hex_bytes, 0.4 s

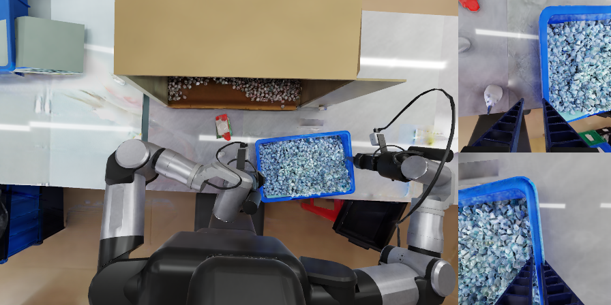R 483 880 -47, -26 95 16, 97 26 1, 13. L 81 820 -109, 26 96 9, 96 -26 3, 29. Camera 936, 0 100 -3, 100 0 0

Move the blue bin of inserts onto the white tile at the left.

7F87C88108317F47F1FFF7F482C83A800800800BB0
